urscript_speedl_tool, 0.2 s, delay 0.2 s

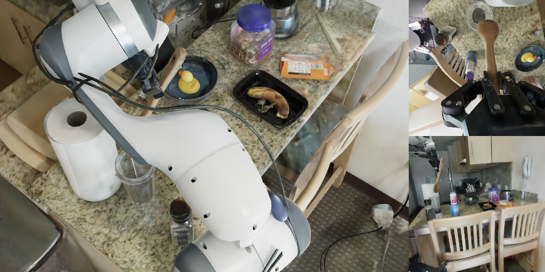R -105 731 635, 25 97 8, -28 -1 96, 25. Camera 1124, 0 82 57, 100 0 0

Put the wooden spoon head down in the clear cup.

speedl(in_tool([0.051, -0.024, -0.022, 0.02, -0.18, -0.01]), a=5)
rq_move(255)
